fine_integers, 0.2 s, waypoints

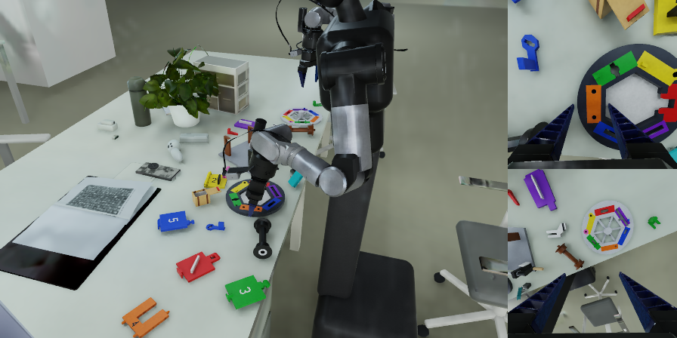R 198 -516 218, 7 1 -100, -42 -91 -4, 103. L 254 199 19, 26 2 -97, 10 -100 0, 68. Camera -52 1177 834, 25 -80 -54, -96 -29 0
19833,-51567,21834,-30421,6761,-999,10340,25355,19937,1911,-31028,-1508,-4099,6798

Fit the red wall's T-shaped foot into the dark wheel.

19828,-51573,21833,-30433,6763,-993,10340,24965,20052,3942,-31004,-1562,-4115,6690
